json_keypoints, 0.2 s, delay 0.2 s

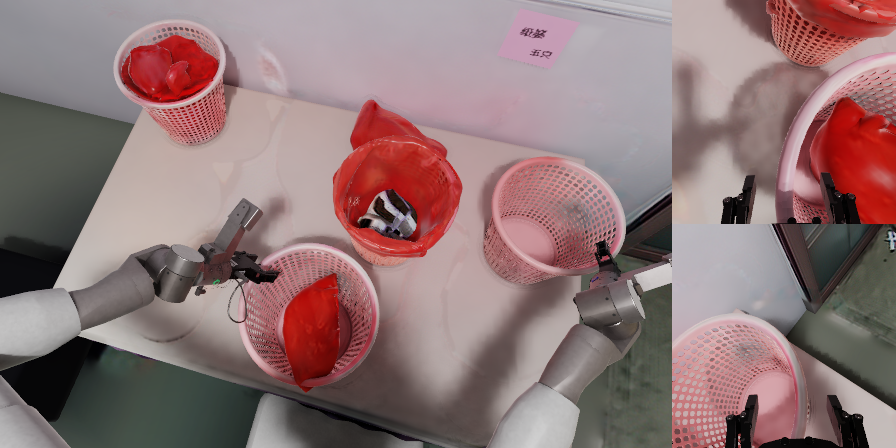R 595 -463 324, 63 -35 -69, -72 -60 -35, 65. L 428 245 262, 41 -36 -84, -40 -90 19, 60. Camera 153 9 1256, 38 10 -92, 25 -97 0
{"right": {"points": [519.1, -421.7, 407.0, 625.4, -438.0, 339.0, 564.4, -488.9, 308.9]}, "left": {"points": [378.9, 288.1, 362.4, 411.5, 209.2, 269.0, 443.8, 281.2, 254.0]}}

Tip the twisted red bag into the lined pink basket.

{"right": {"points": [519.2, -421.7, 407.1, 625.6, -437.9, 339.1, 564.3, -489.1, 309.0]}, "left": {"points": [379.5, 288.6, 353.5, 416.8, 220.3, 257.9, 439.5, 270.9, 247.3]}}
